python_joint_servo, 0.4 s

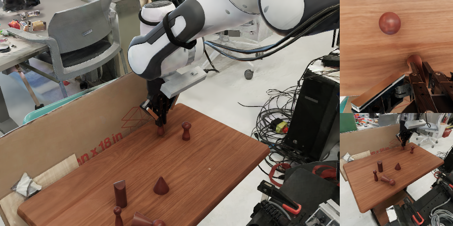R joints -5 48 -3 -87 2 135 -9, 699 -97 51, -1 -1 -100, 0 100 -1, 14. Camera 74 507 703, 57 -58 -58, -72 -70 0
arm.servo_j([-0.088, 0.834, -0.061, -1.522, 0.037, 2.361, -0.155])
arm.gripper.move(0.014)

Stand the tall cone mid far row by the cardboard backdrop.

arm.servo_j([-0.105, 0.844, -0.047, -1.519, 0.046, 2.378, -0.176])
arm.gripper.move(0.000)
